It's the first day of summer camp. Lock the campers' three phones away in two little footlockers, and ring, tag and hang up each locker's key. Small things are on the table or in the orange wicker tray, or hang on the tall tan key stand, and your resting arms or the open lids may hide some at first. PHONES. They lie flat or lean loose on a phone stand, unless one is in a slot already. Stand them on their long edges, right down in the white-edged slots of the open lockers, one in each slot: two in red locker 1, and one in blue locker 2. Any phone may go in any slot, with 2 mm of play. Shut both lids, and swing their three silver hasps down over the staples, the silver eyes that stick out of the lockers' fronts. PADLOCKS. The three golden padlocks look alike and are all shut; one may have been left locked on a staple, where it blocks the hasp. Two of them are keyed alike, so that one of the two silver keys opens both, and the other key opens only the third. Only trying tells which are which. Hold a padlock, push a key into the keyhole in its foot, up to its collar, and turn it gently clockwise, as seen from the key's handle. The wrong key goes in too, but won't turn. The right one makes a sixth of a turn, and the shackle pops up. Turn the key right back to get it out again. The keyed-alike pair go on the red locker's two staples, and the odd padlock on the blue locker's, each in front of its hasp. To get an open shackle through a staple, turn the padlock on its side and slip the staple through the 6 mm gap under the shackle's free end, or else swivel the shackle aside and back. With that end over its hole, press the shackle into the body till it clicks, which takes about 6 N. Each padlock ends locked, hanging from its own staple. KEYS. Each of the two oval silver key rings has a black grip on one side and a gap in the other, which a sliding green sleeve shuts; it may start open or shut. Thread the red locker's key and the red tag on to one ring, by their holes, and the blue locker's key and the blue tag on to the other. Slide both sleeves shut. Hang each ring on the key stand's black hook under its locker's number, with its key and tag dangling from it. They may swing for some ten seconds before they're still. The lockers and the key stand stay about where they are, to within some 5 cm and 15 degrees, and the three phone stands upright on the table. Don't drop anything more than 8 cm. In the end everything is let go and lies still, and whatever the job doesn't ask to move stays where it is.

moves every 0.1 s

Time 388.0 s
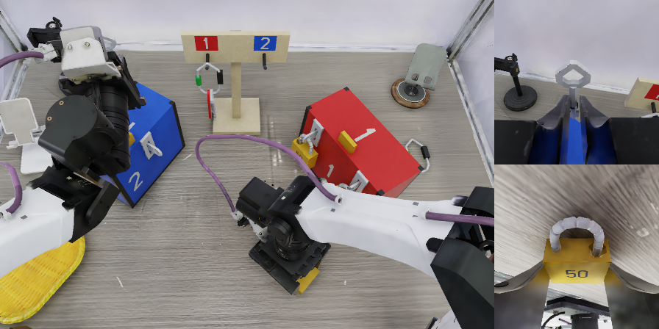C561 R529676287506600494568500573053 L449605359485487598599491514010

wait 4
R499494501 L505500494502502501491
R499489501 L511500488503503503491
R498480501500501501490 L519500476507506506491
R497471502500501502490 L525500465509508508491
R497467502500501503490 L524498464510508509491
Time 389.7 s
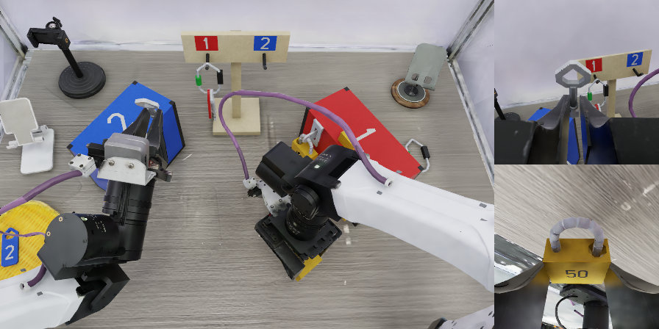C561 R527662291488599491577514562053 L468603331517462591598512487010

R484465502498510520490 L515491464514510511491
R483462503498511522490 L515491462515511512491
R481460504498511524490 L515491460516512514491
R482464503499509522490 L513495466513510512491
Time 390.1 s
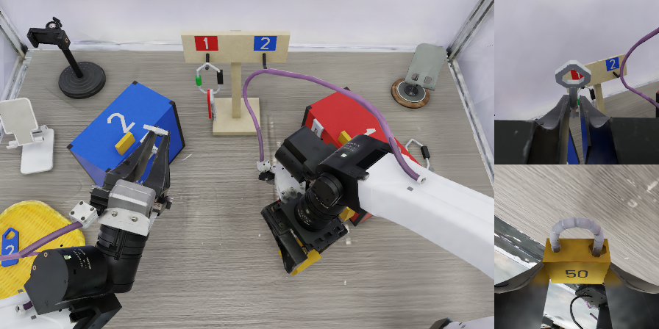C561 R525656292474596491581527552053 L472601320531453583595524478010

R480461505500510524490 L513494464514512513491
R479459505499510526490 L513493462516513513491
R477456507499513529490 L514495456518515516491
R477454508499514531490 L515493453519517516491
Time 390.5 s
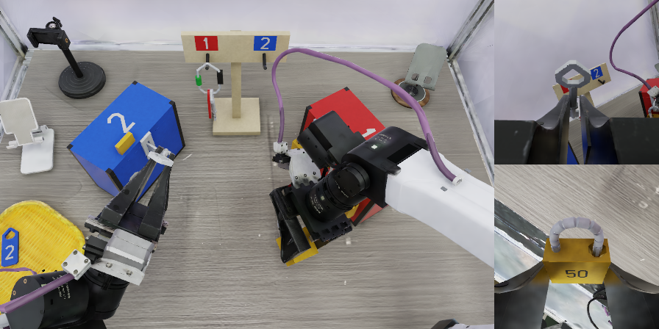C561 R522649294457590493581542541053 L475598309546446571588537471010

R476453507499514532490 L515494455519517517491
R476454505499513532490 L516499457519517519491
R476454505499513532490 L519508461517517522491
R476453506499513532490 L522516464516517525491
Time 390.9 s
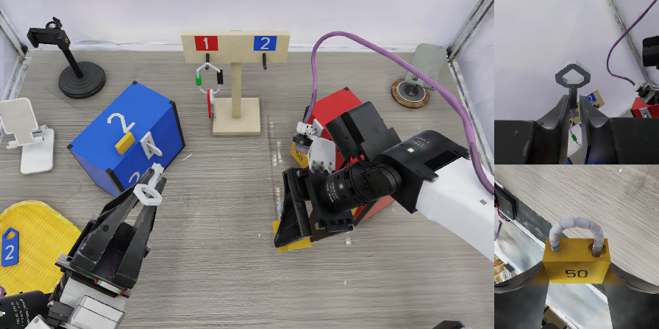C561 R519641296439579500576559526053 L475590296559437550581550468010

R476450507500513533490 L524521467515518526491
R476449508500513533490 L524524470515518527491
R477447509501512534490 L524528474515517527491
R477445509502512534490 L525531476514517528491
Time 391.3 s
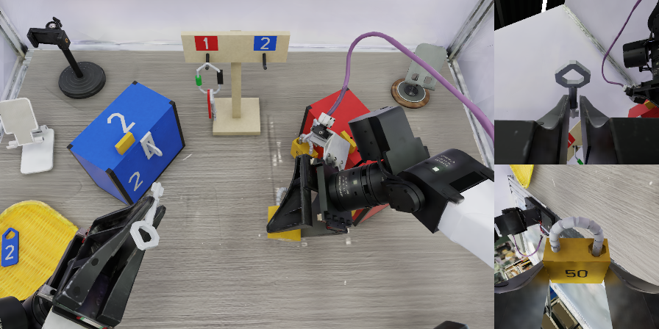C561 R515634298424564509565575510053 L477588286574439528567568469010

R478444510502512534490 L525532478514518527491
R479442510503512534490 L523530479514518525491
R480440510504512534490 L522528481514519524491
R482438511505512533490 L521525481514519522491
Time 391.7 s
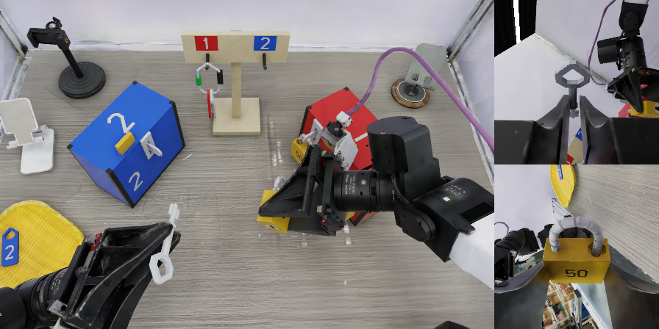C561 R510627301414547521547588497053 L482593280588453507547584473010

R483436510506512533490 L522523483515520521491
R483434510507512533490 L521521485516520520491
R484438505508512530490 L521521488517520518491
R484441499508510527490 L519519489518519516491
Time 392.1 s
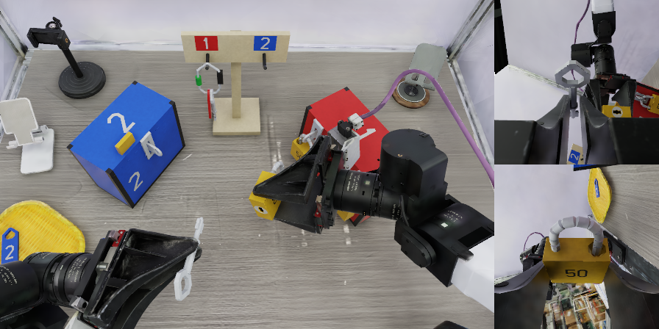C561 R507619303410529533526596487053 L488599278595471485526594479010

R488448497510507521490 L513515491514514511491
R492454494511505517490 L511513493512511509491
R494460492511504513490 L509511496510509507491
R495466489511502511490 L509511500509507506491
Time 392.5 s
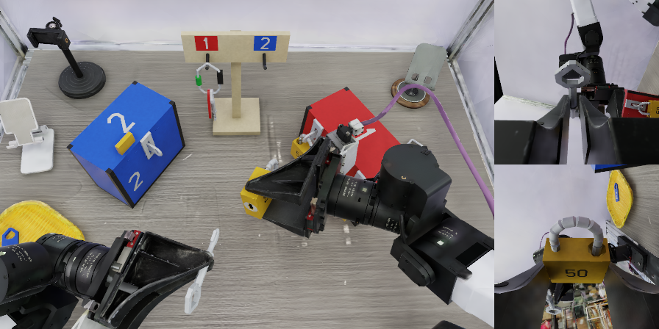C561 R504615302410521538517598486053 L490601275594480471517598489010

R495468487511501510490 L510514504505506507491
R497470489511501509490 L509517506503504507491
R497471489510501508490 L508515506502504507491
R497471489511500508490 L509515507501503507491
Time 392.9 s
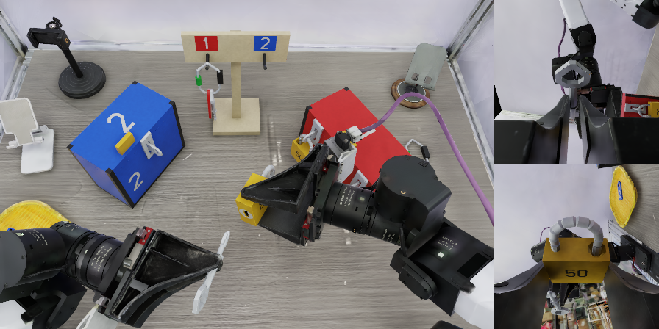C561 R502614299410519539515598486053 L493603275592487463512599497010

R497471489510500508490 L508515507500503507491
R499474491510499508490 L507514507498501506491
R500475493509500507490 L505514506497500505491
R501475495509499507490 L504512506496500505491
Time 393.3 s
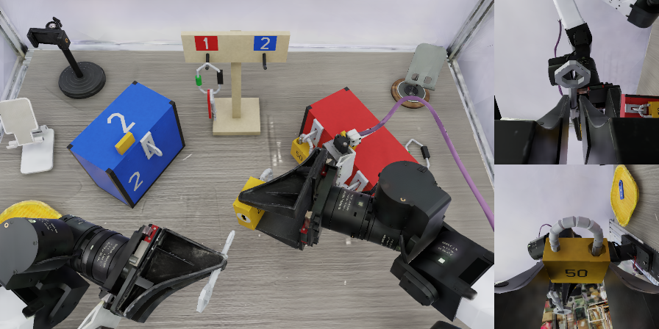C561 R501613298410519540515598487053 L494604275592490461510599500010

R500473495510499507490 L503511505495500504491
R500473494510499507490 L503510505495499504491
R500473494510499507490 L503509506495499504491
R500475495509499507490 L503508505495499503491
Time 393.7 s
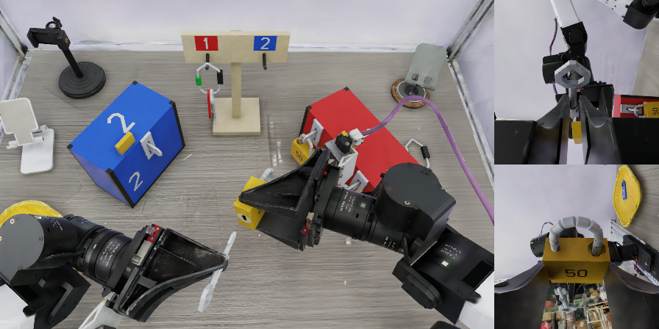C561 R502611297410516540513599489053 L494605275592492461508600498010

R500479498508499506490 L502505504497499502491
R499487500505500504490 L501503503
R499493500503500502490
R499497500 L500498501
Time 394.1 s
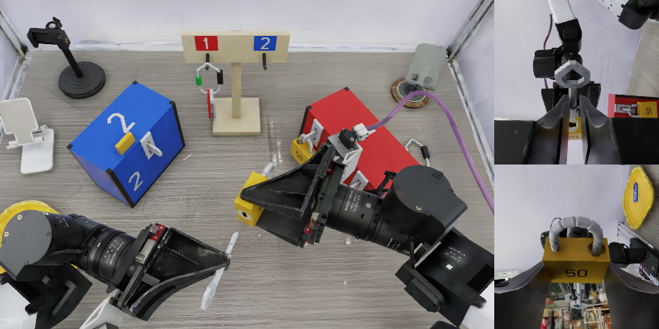C561 R501607297409510540509599495053 L495607276592493461506600495010

L500498501
L500498501
L500497501
L500497501
